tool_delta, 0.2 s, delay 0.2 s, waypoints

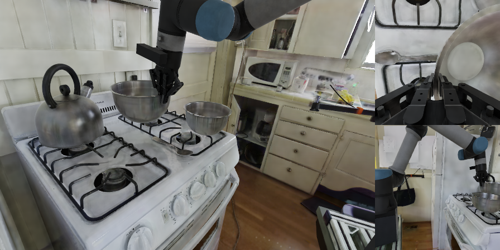R -69 172 578, -14 98 16, -76 -21 61, 7. Camera 340, 3 41 91, 100 -6 0

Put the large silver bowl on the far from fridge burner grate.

R480517505500500496493
